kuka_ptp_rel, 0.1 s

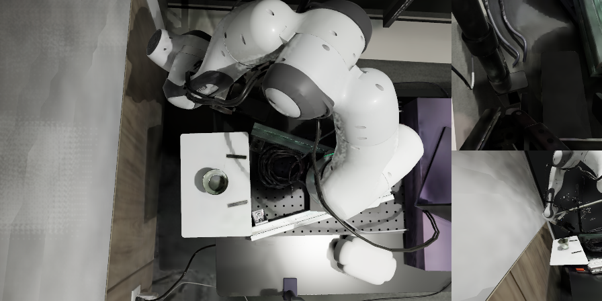R joints -50 30 15 -125 -21 108 1, 259 -238 60, -67 21 -71, 33 94 -3, 68. Camera 307 88 1312, 0 -13 -99, -100 -2 0

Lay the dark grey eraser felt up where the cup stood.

PTP_REL {A1 0.01, A2 -1.55, A3 0.27, A4 0.50, A5 0.79, A6 -1.81, A7 -0.65}
GRIP(88.6)
